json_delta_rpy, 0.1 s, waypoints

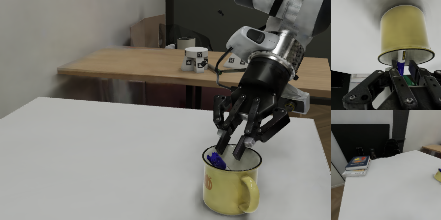R 381 -107 100, 32 70 -64, -91 42 0, 29. Camera 350 469 381, 22 -91 -35, -97 -24 0

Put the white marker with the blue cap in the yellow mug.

{"arm": {"position": {"x": -7.6, "y": -11.0, "z": 39.5}, "rotation": {"roll": -0.3, "pitch": 0.2, "yaw": -0.3}}}
